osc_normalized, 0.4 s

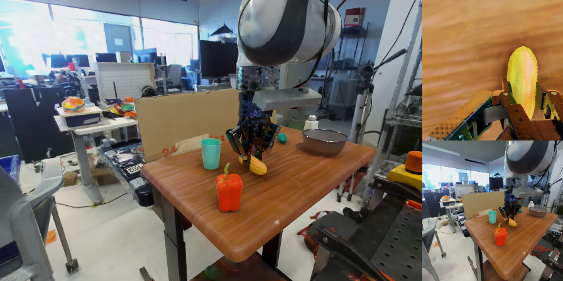R 556 93 20, -1 0 -100, 14 99 -1, 30. Camera 243 435 238, 77 -55 -34, -58 -81 0

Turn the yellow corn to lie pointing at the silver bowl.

[-0.005, -0.005, 0.153, 0.004, -0.003, -0.086, 0.99]
